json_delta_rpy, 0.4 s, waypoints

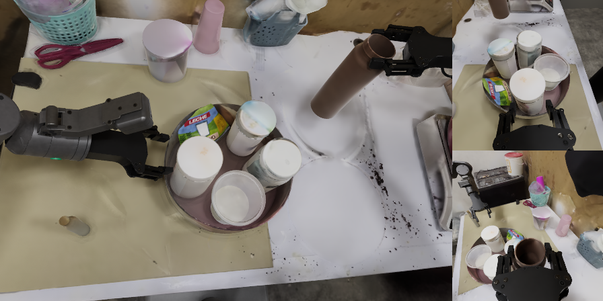R 471 -167 367, 31 88 -36, 94 -33 -1, 57. L 357 182 193, 6 -83 -56, -100 -7 0, 55. Camera 161 197 695, 36 -23 -90, -10 -97 21

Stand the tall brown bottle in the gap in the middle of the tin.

{"right": {"position": {"x": -67.5, "y": 158.5, "z": 4.8}, "rotation": {"roll": 0.7, "pitch": -0.4, "yaw": 19.7}, "grip": 0.63}, "left": {"position": {"x": -0.2, "y": -0.1, "z": -0.3}}}
